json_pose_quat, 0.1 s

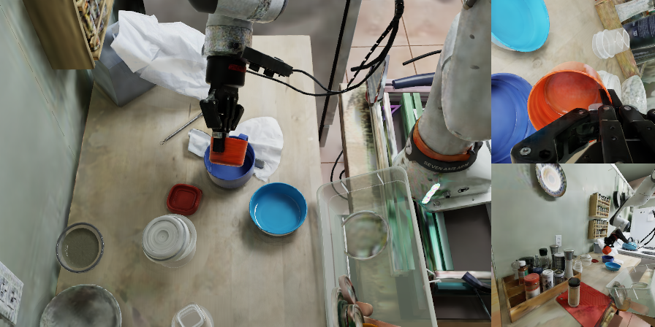R 430 33 156, 8 83 -54, 45 46 77, 3. Camera 375 600 1012, 1 -53 -85, -100 -1 0
{"arm": {"position": [0.430, 0.033, 0.156], "rotation": [0.074, -0.223, -0.850, -0.471], "gripper": 0.003}}

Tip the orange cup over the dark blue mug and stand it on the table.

{"arm": {"position": [0.434, 0.024, 0.151], "rotation": [0.087, -0.208, -0.796, -0.561], "gripper": 0.000}}
